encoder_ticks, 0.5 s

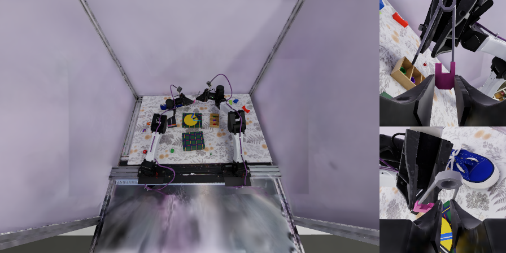R joints 11 139 110 21 -60 25, 564 -40 174, 32 94 -7, 79 -31 -54, 12. L joints -14 161 121 76 63 -92, 534 3 166, 14 -95 26, -54 15 83, 24. Camera -169 10 958, 50 2 -86, 0 -100 -2
2170,3634,3304,2282,1363,2332,12,1892,3879,3425,2913,2766,996,24

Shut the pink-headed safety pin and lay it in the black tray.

2168,3639,3308,2281,1368,2331,12,1891,3877,3428,2926,2768,994,0
